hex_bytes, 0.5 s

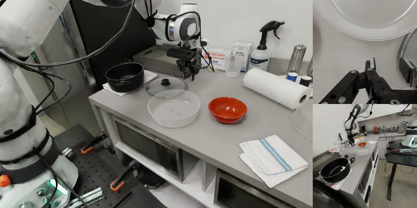R 110 454 858, -4 100 1, -76 -3 65, 39. Camera 578, -7 57 82, 99 12 0

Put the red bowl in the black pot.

8A54FB7D27B37F9843861
